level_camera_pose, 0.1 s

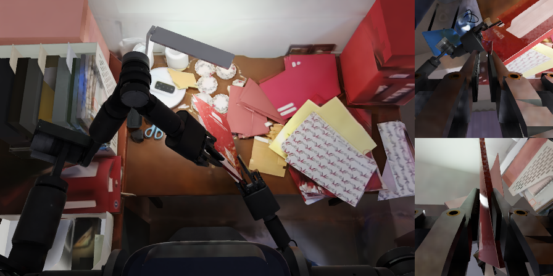R 95 1076 310, -50 -33 80, -84 42 -35, 12. L 28 906 262, 49 86 -14, 28 -1 96, 9. Camera 1205, 0 94 34, 100 0 0
R524769327450467580416542465012 L507726315549586486528499596009

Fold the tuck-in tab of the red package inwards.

R524769327450467580416542465000 L508726315549586486528499596010
